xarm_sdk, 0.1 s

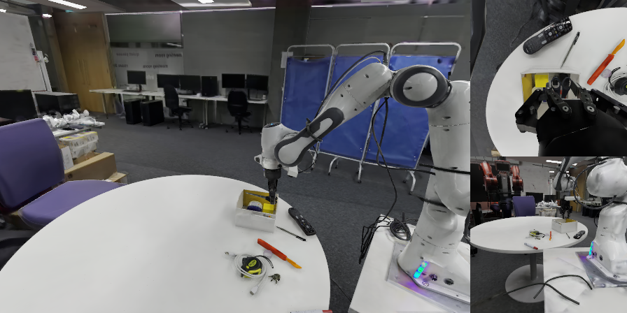R 551 88 137, -8 -8 -99, -46 89 -4, 50. Camera 147 882 681, 58 -73 -37, -77 -63 4
arm.set_servo_cartesian([550.6, 88.1, 136.9, -177.9, -6.3, -153.0])
arm.set_gripper_position(484)

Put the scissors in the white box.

arm.set_servo_cartesian([590.0, 53.6, 124.1, -176.0, -7.9, -154.7])
arm.set_gripper_position(91)
